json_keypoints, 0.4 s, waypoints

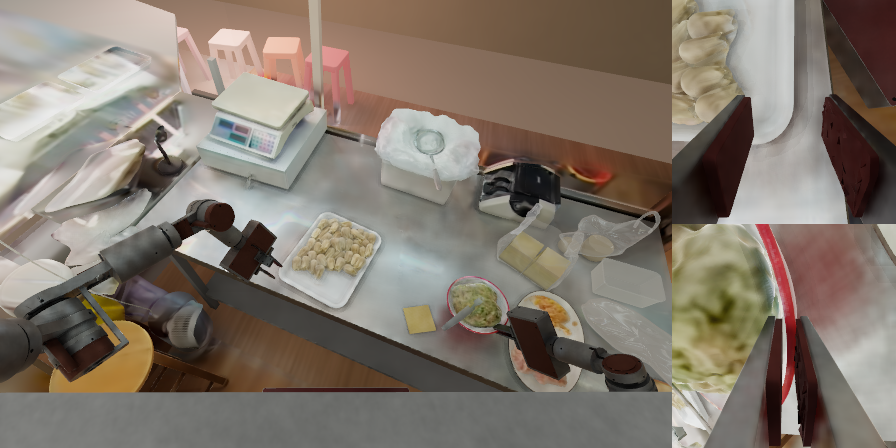R 349 -453 77, 51 28 -81, -71 -39 -58, 5. L 525 187 95, -4 -46 -89, -85 48 -21, 33. Base. Camera 62 0 960, 59 0 -81, 0 -100 0
{"right": {"points": [288.0, -487.1, 174.1, 357.9, -448.2, 83.8, 340.3, -457.7, 69.4]}, "left": {"points": [529.8, 242.4, 201.8, 502.2, 199.9, 89.8, 547.8, 174.4, 101.0]}, "base": [0.0, 0.0, 0.000]}

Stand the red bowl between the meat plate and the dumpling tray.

{"right": {"points": [289.2, -485.6, 161.6, 357.3, -447.3, 70.0, 343.0, -455.1, 58.3]}, "left": {"points": [529.7, 242.5, 201.8, 502.0, 200.1, 89.7, 548.0, 174.3, 101.1]}}
